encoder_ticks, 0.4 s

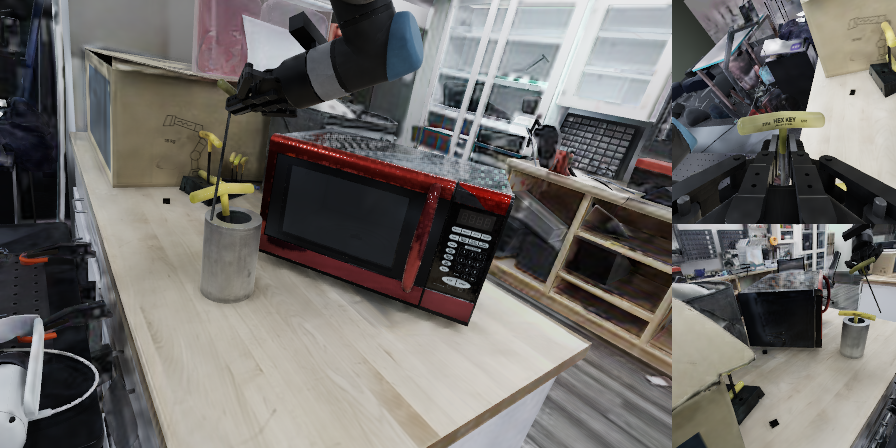R joints -205 -62 72 -42 -59 -133, 527 45 349, -44 77 -46, 87 24 -43, 8. Camera 255 -587 439, 60 71 -37, 80 -57 19
-283,1342,2863,1574,1380,535,8

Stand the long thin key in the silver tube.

-409,1388,2894,1804,1531,67,0
